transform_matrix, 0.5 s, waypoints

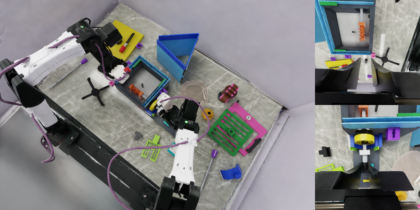R 356 -89 67, 7 69 -72, 100 -9 1, 22. L 355 187 175, -4 -43 -90, -100 8 0, 35. Camera 201 -149 883, 20 15 -97, 58 -81 0
right matrix: 0.058 0.996 0.065 0.356 0.714 -0.087 0.695 -0.089 0.698 0.007 -0.716 0.067; gripper: 0.022
left matrix: -0.072 -0.997 -0.039 0.355 -0.898 0.082 -0.433 0.187 0.435 0.004 -0.901 0.175; gripper: 0.035

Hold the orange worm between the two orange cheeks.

right matrix: 0.038 0.998 0.057 0.359 0.698 -0.067 0.713 -0.061 0.715 0.013 -0.699 0.069; gripper: 0.006
left matrix: -0.073 -0.997 -0.039 0.355 -0.897 0.082 -0.434 0.186 0.436 0.004 -0.900 0.176; gripper: 0.034
